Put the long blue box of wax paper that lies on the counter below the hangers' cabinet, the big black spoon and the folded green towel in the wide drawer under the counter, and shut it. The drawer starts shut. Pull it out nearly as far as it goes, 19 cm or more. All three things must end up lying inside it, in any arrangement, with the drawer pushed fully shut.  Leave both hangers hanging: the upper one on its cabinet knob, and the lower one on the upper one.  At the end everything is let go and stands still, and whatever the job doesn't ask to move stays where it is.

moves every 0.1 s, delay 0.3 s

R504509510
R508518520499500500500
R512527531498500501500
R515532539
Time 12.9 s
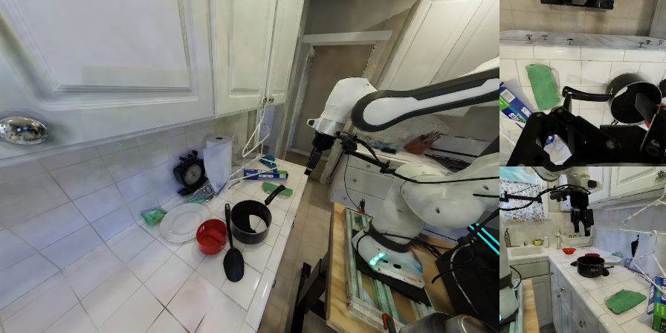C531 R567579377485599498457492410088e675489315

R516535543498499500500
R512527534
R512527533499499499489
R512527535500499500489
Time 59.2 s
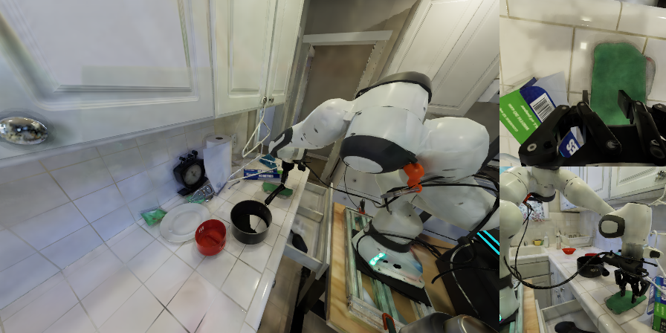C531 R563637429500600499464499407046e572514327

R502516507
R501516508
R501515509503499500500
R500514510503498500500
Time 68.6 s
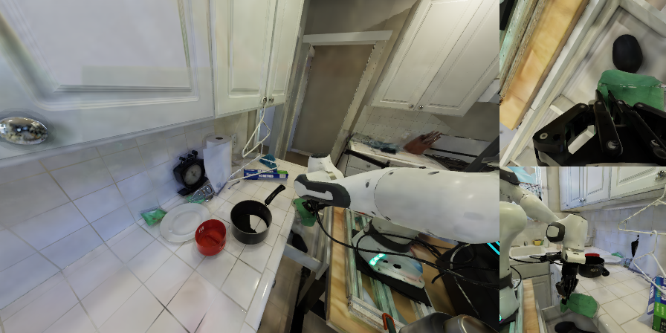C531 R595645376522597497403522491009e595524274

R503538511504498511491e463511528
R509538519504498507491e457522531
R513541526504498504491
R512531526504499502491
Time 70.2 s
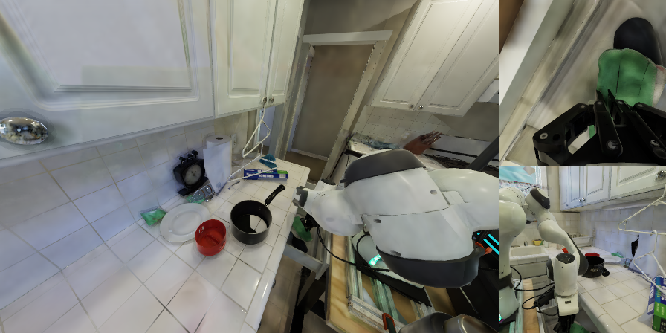C531 R598681379500600497400499491009e569543294

R513510514503499500491e492517510
R512508513503499500491e493513509
R511505512503499500491
R509503512503499500491
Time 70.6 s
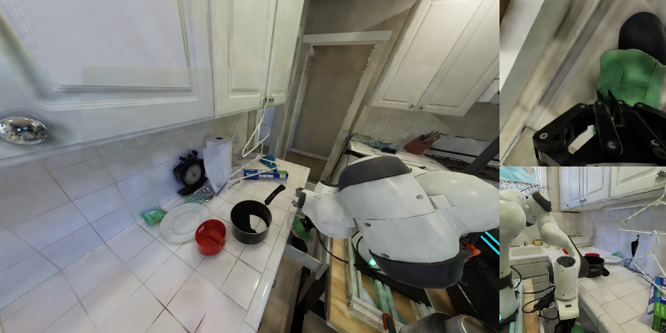C531 R599684380500600497400500491009e567547295

R509502511503499500491
R509502510503499500491
R509502509503499499491
R507502506
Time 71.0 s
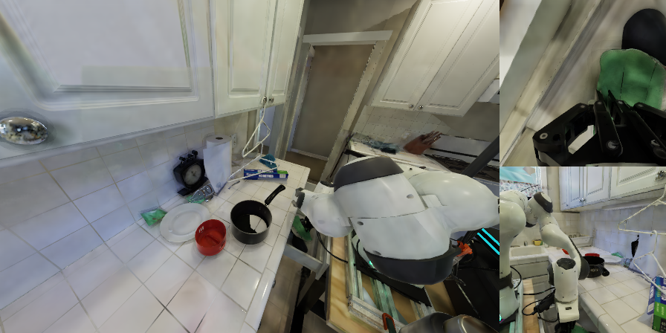C531 R600685381500600497400500491009e566548297

R504501504
R501500502
hold
hold
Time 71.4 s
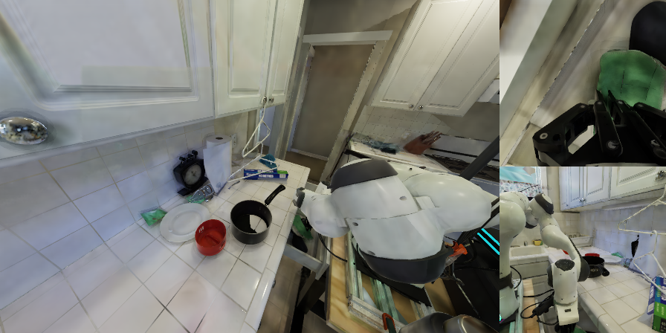C531 R602686383500600499400500491009e566550297

hold
hold
hold
hold
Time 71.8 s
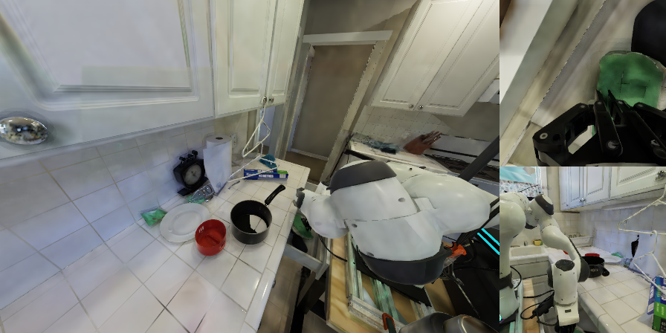C531 R602686383500600500400500490009e566550297

hold
hold
R499499498
R499499498
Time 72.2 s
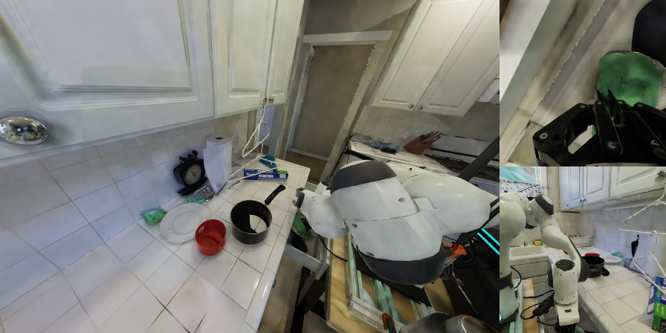C531 R602686384501600500400501490009e566550297

R499499498500500501536
R499499498500500501536
R499499498500500501536
R499499498499500500527
R500499498499500500518
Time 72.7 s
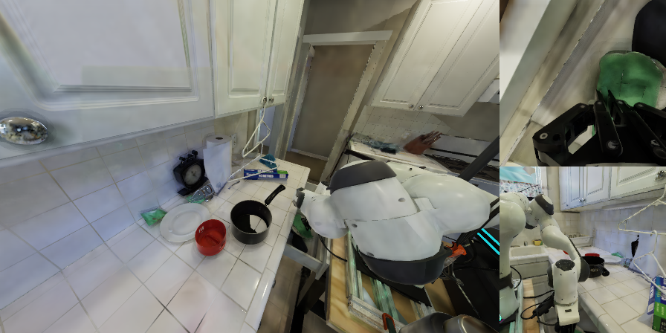C531 R602686384501600500400501490014e566550297

R500499498499500500510
hold
hold
hold
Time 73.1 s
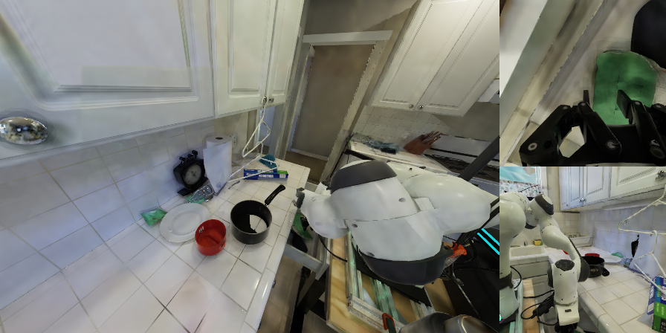C531 R602686384500600500400500490045e566550297

hold
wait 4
R500487500
R499474500
R499456503500502501500
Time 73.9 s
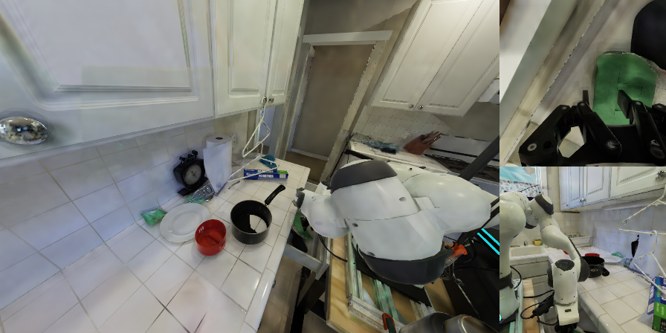C531 R602686383501600500400500490046e566549297

R498443504500505502500
R499434510498512502500e516429514
R500430516497519503500e518422525
R501435522496524504506
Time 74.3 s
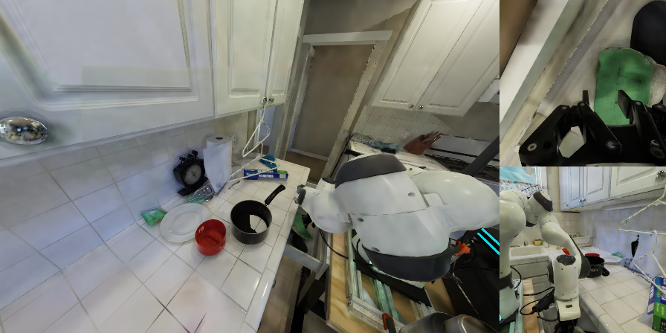C531 R603679385502600500401502489046e567544298

R500441526496528505506
R498451528497529505513
R495458531497530505508
R489465534497529505515e506473530
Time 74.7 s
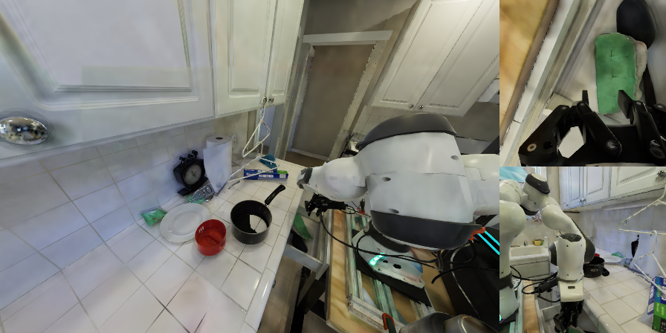C531 R605659391502600498400502505049e571528301

R485469536497529504508e503481529
R478473541497529504515
R473475544497529504508
R470478547497529504519
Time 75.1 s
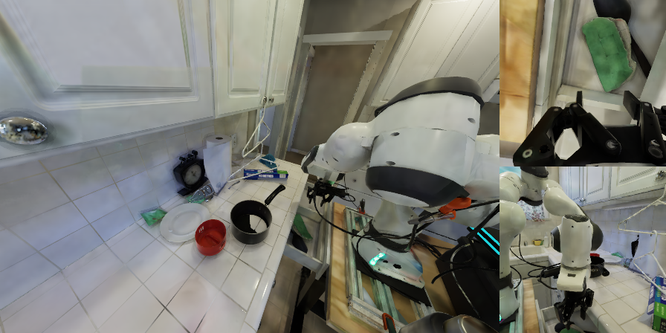C531 R607646399498600496405500532064e574517309

R468480549496528504512
R474486537497520503511
R473488538497520503500
R472489539497522503500
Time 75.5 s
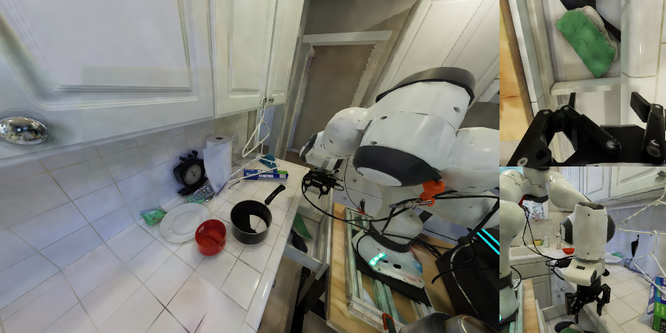C531 R603640410494600495418498558082e574514317

R474491532497517502500
R472491536497518502500e494505524
R471491539496520501500e494506527
R474494532497517501500
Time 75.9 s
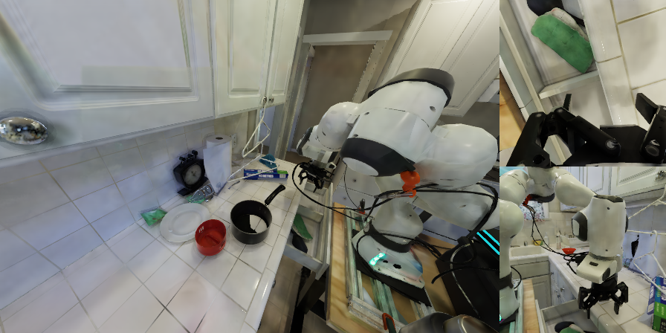C531 R597636420490599495432497573088e572514324

R471493535496519502500
R469493537496521503500
R473494530496517502500
R471494534496518502500
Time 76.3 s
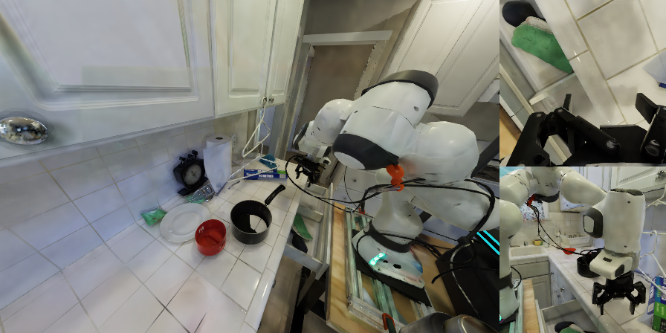C531 R593634429488599496447497584088e572514330

R471494535496519502500
R473496530496516502500
R474497529496515501500e495510521
R476499527496514501500e495511520
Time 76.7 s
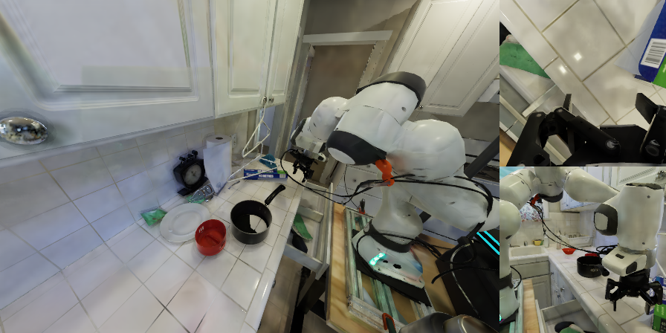C531 R587631438484599498464496593088e571514335

R476500524496514501500
R477500522496512501500
R480501516496508500500
R482502513497507500500
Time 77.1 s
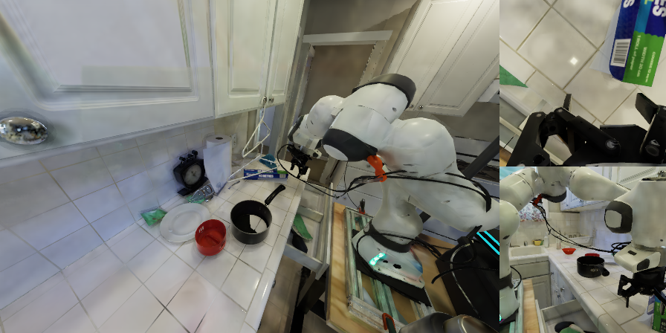C531 R583629446481598499479497598088e571515340

R483503511497506500500
R484504510497506500500
R484505510497505500500
R484505511497505500500
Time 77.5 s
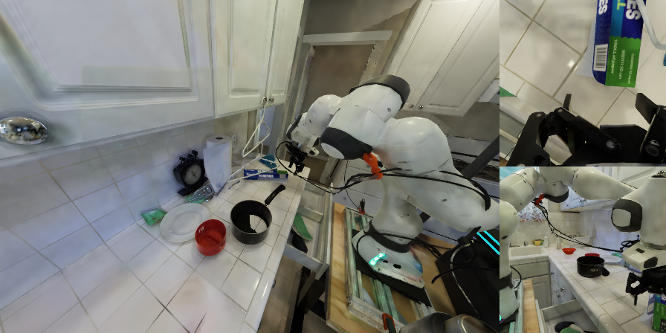C531 R580627451480598500488497599088e571515343

R483505511497505500500
R485506509497504500500
R486506506497502500500
R487507504497501499500
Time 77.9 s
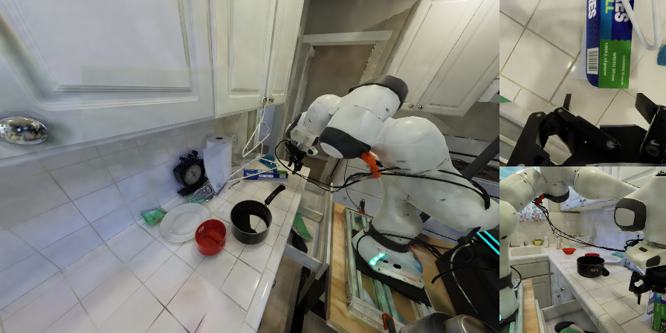C531 R579627453479598501493497600088e572515345

R488507503497501499500
R488507502
R488508502
R491507502
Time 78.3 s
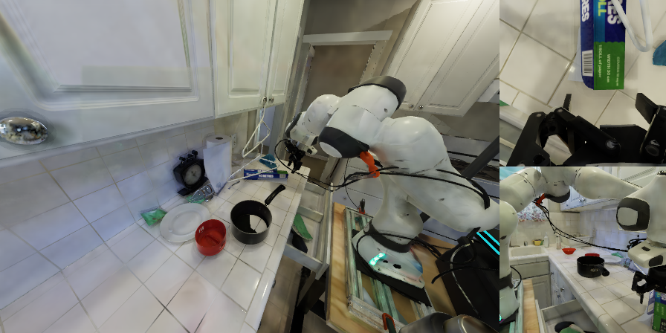C531 R578626455479598501496498600088e571516346

R494506503
R497503502
R499500502
hold
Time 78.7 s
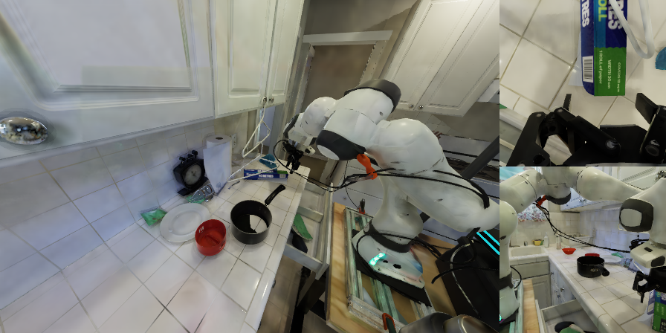C531 R576628455479598499496500600088e570518346

R499497500
R499497499
R499497499
R499497498
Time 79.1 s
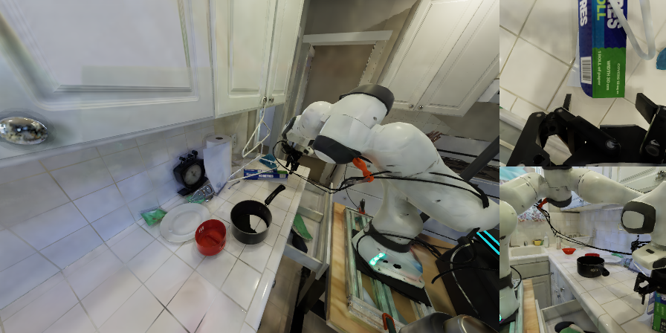C531 R575629455481598499496500600088e569520346

R499497498
R499497498
R499497498
R499498498
R499498497
R499499497
R500499497
R501500498
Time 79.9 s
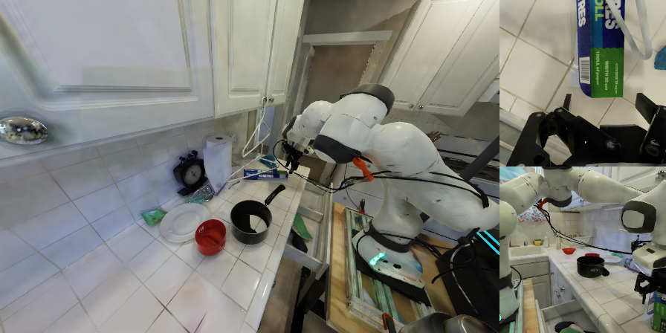C531 R575628456480598499497500600088e569520346

R502501498
R502501498
R502501498
hold
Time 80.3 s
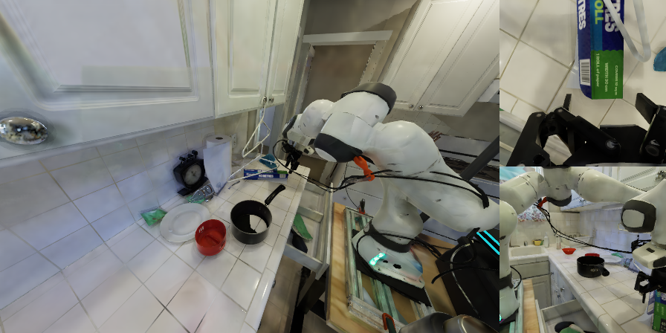C531 R575628456479598499497500600088e569519347

hold
hold
hold
hold
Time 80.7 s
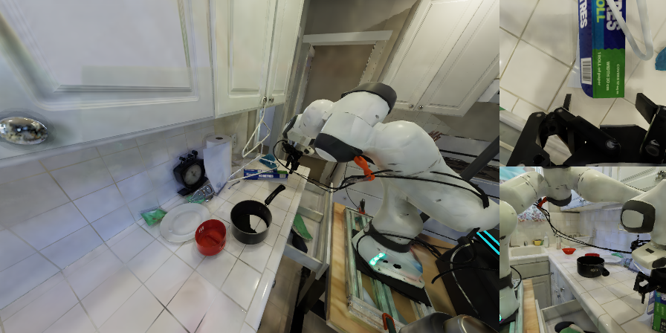C531 R575628455479598499497501600088e569519346

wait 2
R496510501
R491518500
R490522500
R489525503
R491524507
R494523510
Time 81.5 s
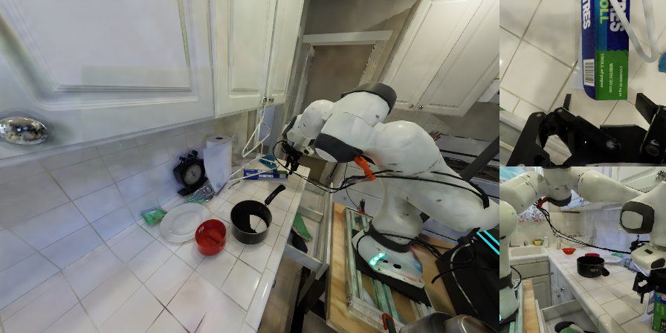C531 R574630454479598498496502600088e569520346

R497520512
R498519513503501499500
R498519513
R497521513
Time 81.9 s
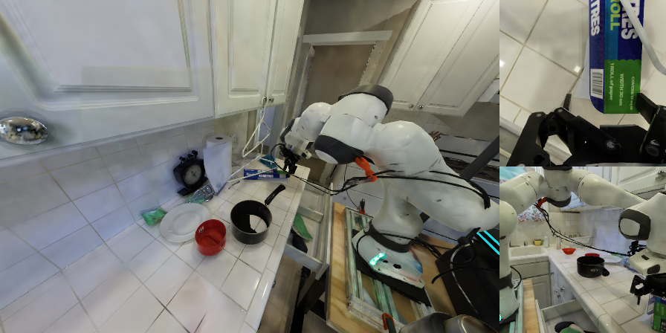C531 R571634452478598497495502600088e569520346

R497524511e494515512
R496527510e494516512
R496526508
R497526505
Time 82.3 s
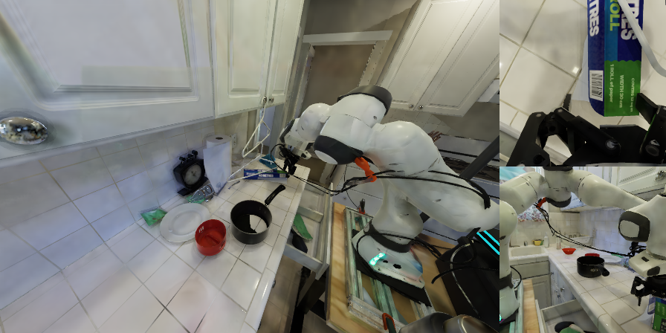C531 R571635453478597498496501600088e569521346

R497526503
R497525501
R497525501
R497525500
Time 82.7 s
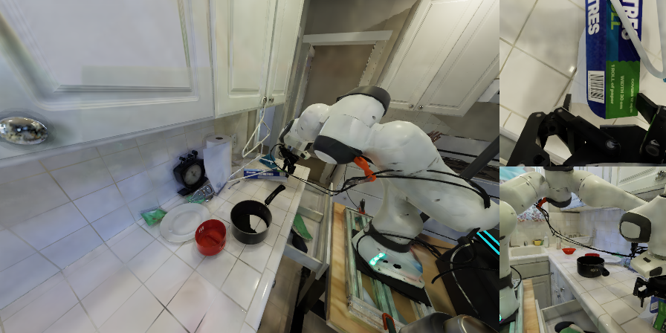C531 R570635455478598500496499600088e569521347

R497525500
R497525500
R497525500
R497525500
R497525500
R497525500
R497525500
R500500500500500500500
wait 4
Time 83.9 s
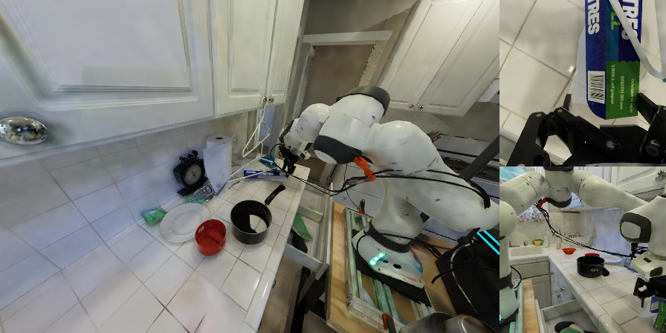C531 R570635455478598500496499600088e569521347

R500499502
R500498505499501499500
R500497507498501498500
R499497507
R498498506
R498499506
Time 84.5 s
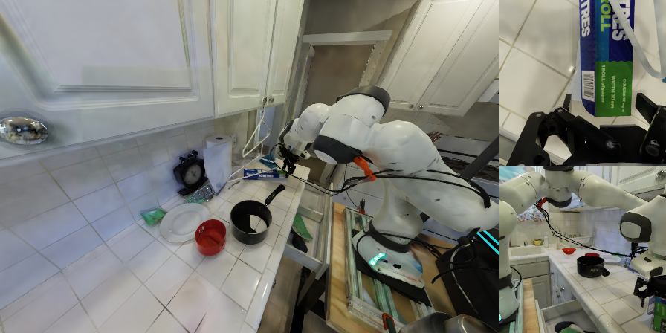C531 R570635455478598501495498600088e569521347

R498501505
R498501505
R498501505
R499501505
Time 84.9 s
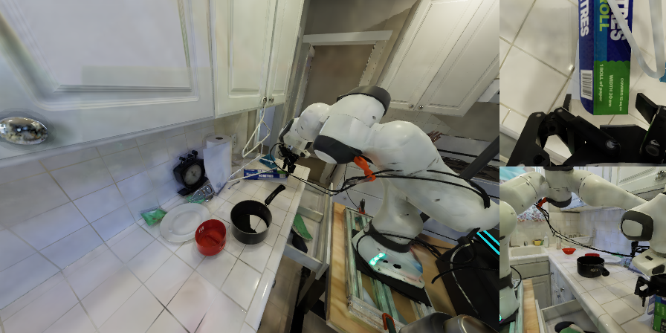C531 R570634456479598500495498600088e569521347

R500502504
R500503502
R500504500
R500504499
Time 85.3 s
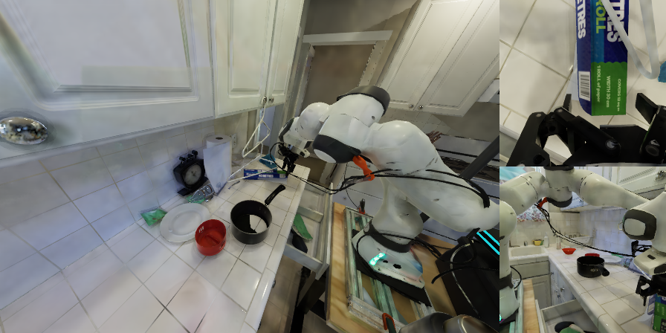C531 R570633456479598499496500600088e569521348

R500504500
R501502500
hold
hold
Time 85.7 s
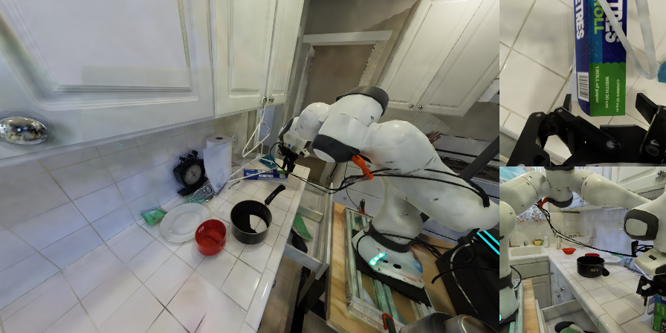C531 R570633457479598498497501600088e569521349

hold
hold
hold
R499504500
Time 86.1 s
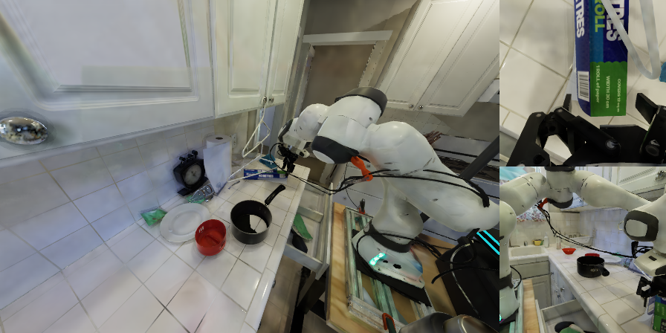C531 R570634457480598498496501600088e568522349

R499509500
R499512500
R498513501
R499514503
R499513504
R499513505
R499512506
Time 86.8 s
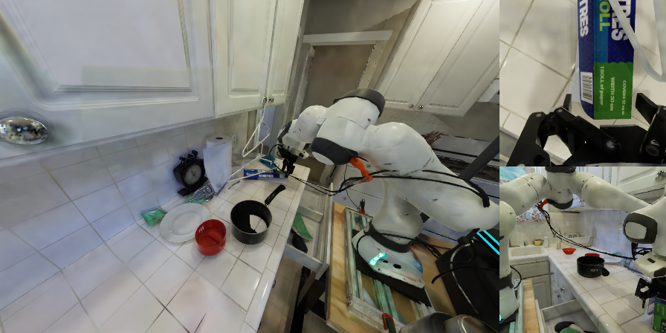C531 R570636455481598497496502600088e568523349

R499509507503500502500
R499506507503500502500
R499503507503499502500
R499502506503499501500
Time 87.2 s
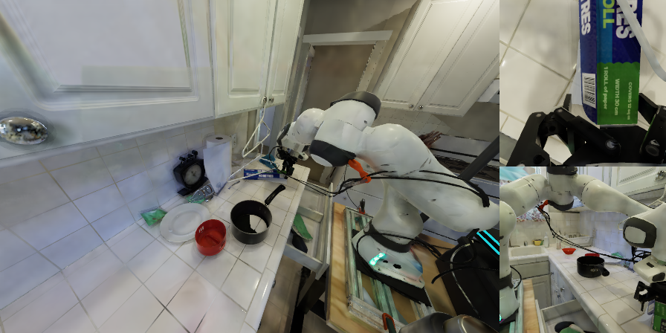C531 R570640455481598497497503600088e567525350

R499502506503499501500
R499502506503499501500
R499502505
R500501503
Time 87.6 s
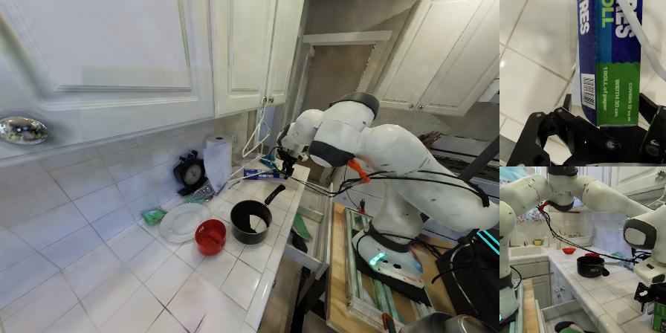C531 R570640455481598497497502600088e567525350

hold
hold
hold
hold
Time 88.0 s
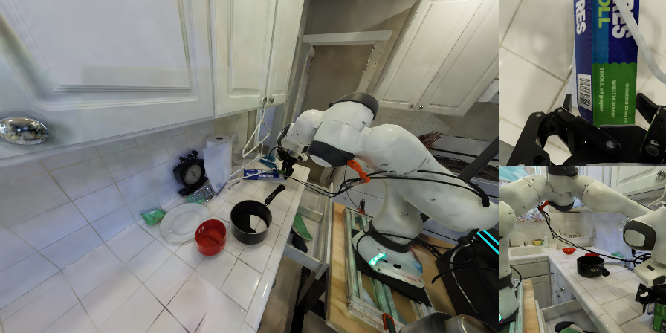C531 R570641457480598499496500600088e567525350

hold
R499500499500500500460
R499500499500500500460
R499500499500500500460
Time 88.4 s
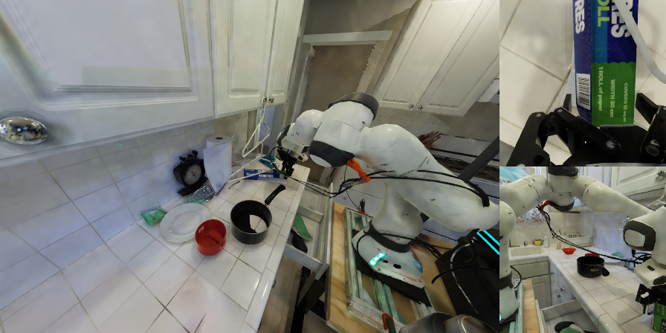C531 R570641457480598499496500600088e567525350

R500499499500500501460
R500499499500500501460
R500499499500500501460
R500499499500500501460
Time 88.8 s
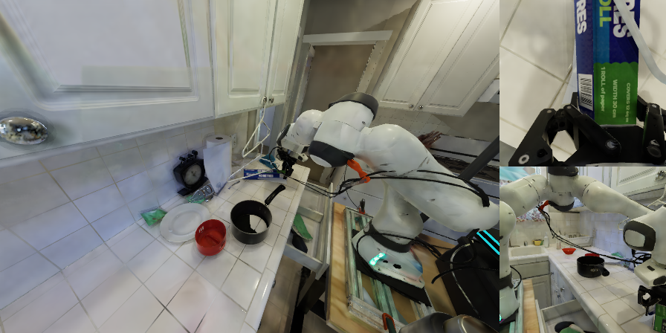C531 R570641457480598499496500600072e567525350

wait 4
R507499500500495500490
R514499501500491500490
R526499501499484500490
R535500501499479500490
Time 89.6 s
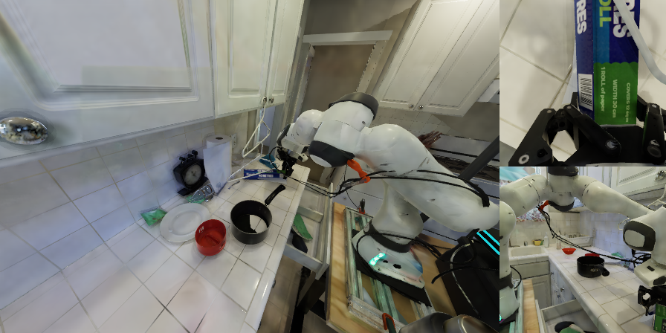C531 R570641457479598499496500600072e567525351

R542500500498475499490
R543500498496474499490
R533500495496479499490e512491521
R528500494496482499490e511491518
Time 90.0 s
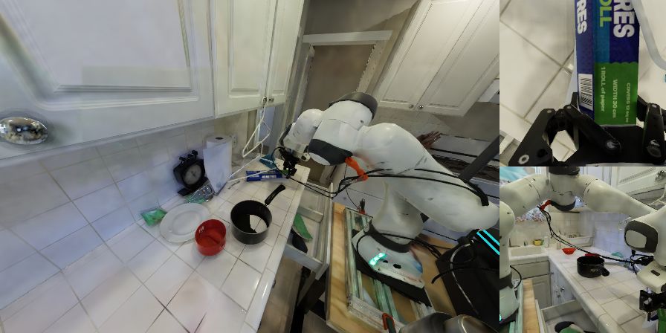C531 R575641459479598499481497598072e568525354

R523500493496483499490
R520499493496484499490
R518500493496486499490
R513500493495490499490
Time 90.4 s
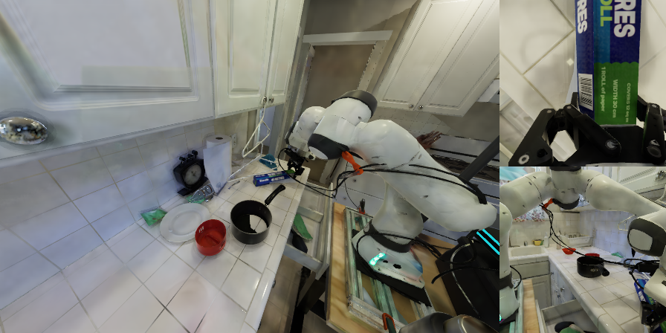C531 R585641460480598496462496592072e571524359

R512499493495491499490
R511499493495492498490
R512499494495492498490
R512499495496492499490
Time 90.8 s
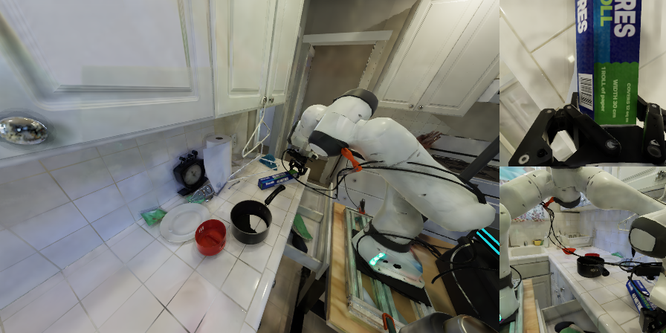C531 R590641460481598494451496587072e572523362

R512499495496492499490
R510499495496494499490
R508499494495496499490
R505499494495497498490
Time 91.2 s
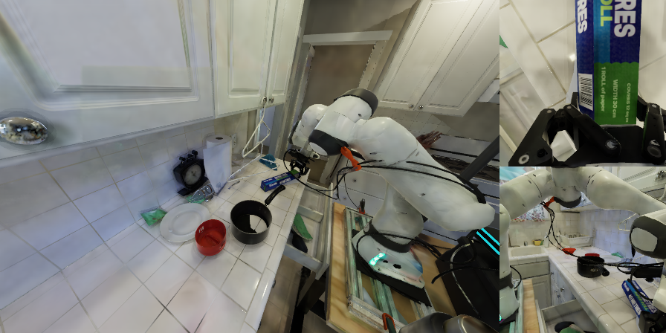C531 R592641460482598492445496584072e573523363

R504499494495498498490
R503499494495498498490
R503499494496498498490
R502499496496499499490
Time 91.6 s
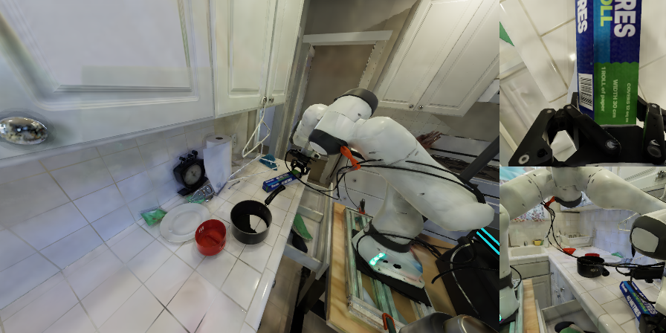C531 R594641460482598492443496582072e573522364

R501499498
hold
hold
R498499501
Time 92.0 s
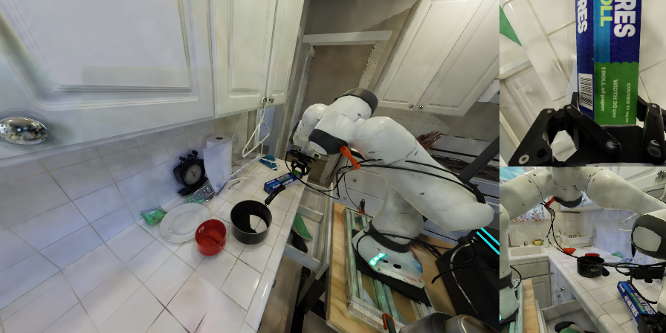C531 R594641459483598488441500581072e574522364

R498499501
hold
hold
hold
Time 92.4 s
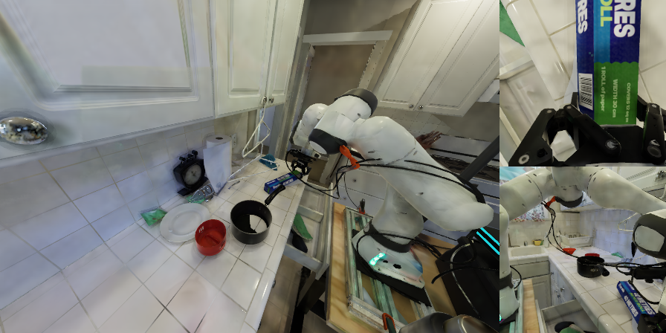C531 R595641459483598487441500581072e574523365

hold
hold
hold
R500500500501500500516
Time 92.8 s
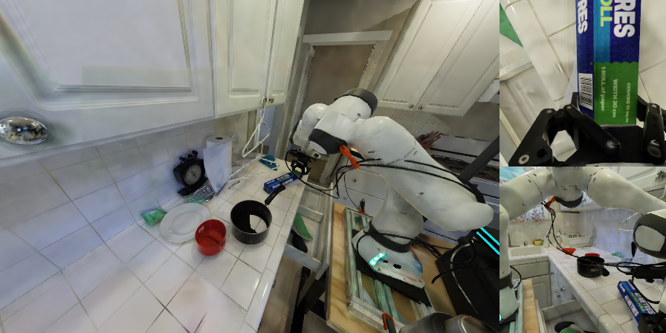C531 R594641459483598487442501581072e574523365

R500500500501500500516
R500500500501500500516
R500500500501500500511
hold
hold
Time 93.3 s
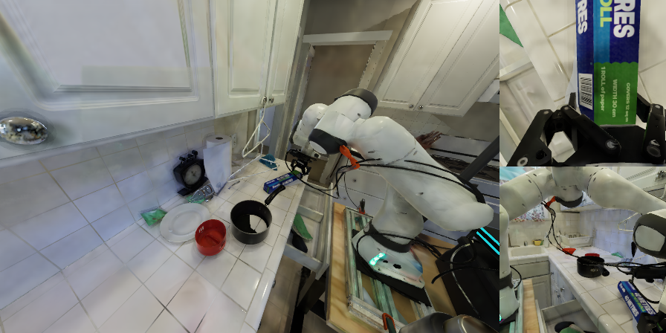C531 R594641459483598487442501581081e574523365

hold
hold
hold
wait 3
R491502491503500497500
